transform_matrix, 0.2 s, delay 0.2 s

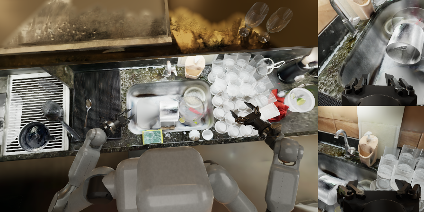R 304 -441 420, 75 33 -57, 41 -91 1, 89. L 362 138 208, 56 -62 -55, -82 -33 -46, 40. Camera 111 -14 1377, 23 -2 -97, -8 -100 0
right matrix: 0.515 0.406 0.755 0.304 0.241 -0.914 0.327 -0.441 0.823 0.013 -0.569 0.420; gripper: 0.089
left matrix: -0.101 -0.825 0.557 0.362 -0.706 -0.334 -0.624 0.138 0.701 -0.456 -0.549 0.208; gripper: 0.040

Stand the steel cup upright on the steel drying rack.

left matrix: -0.440 -0.800 0.407 0.395 -0.646 -0.032 -0.763 0.027 0.623 -0.599 -0.503 0.173
